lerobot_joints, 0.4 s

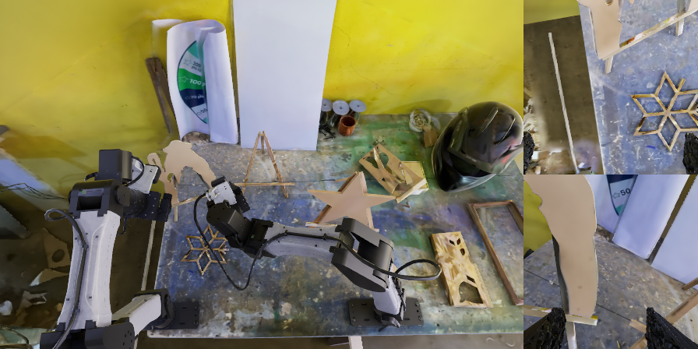R joints 68 116 78 11 45 9, 316 141 163, 90 30 -32, 37 -91 18, 53. L joints 4 67 76 -78 4 12, 237 314 230, 35 -5 -94, -16 -99 -1, 94. Camera -101 25 955, 51 0 -86, -2 -100 -1
{"right_j1.pos": 67.7, "right_j2.pos": 116.3, "right_j3.pos": 78.3, "right_j4.pos": 10.9, "right_j5.pos": 45.0, "right_j6.pos": 9.3, "right_grip.pos": 57, "left_j1.pos": 3.8, "left_j2.pos": 67.4, "left_j3.pos": 76.4, "left_j4.pos": -78.3, "left_j5.pos": 4.4, "left_j6.pos": 12.3, "left_grip.pos": 100}

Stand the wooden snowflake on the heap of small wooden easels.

{"right_j1.pos": 69.1, "right_j2.pos": 103.4, "right_j3.pos": 62.9, "right_j4.pos": 6.1, "right_j5.pos": 41.9, "right_j6.pos": 12.6, "right_grip.pos": 57, "left_j1.pos": -5.3, "left_j2.pos": 64.3, "left_j3.pos": 64.6, "left_j4.pos": -75.0, "left_j5.pos": 0.9, "left_j6.pos": 11.9, "left_grip.pos": 100}
